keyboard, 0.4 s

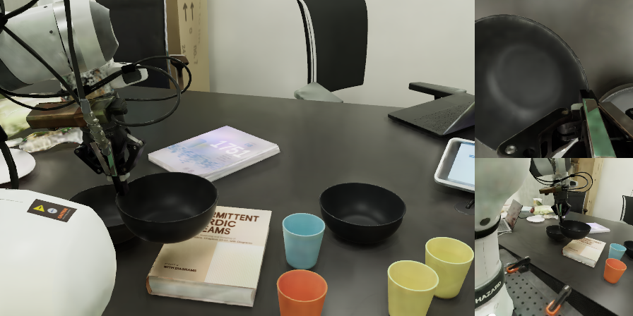R -197 447 815, 19 98 -6, -94 20 28, 2. Camera 621, 0 43 90, 100 0 0

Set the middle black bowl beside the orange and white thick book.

> a99 f25 s41 x2
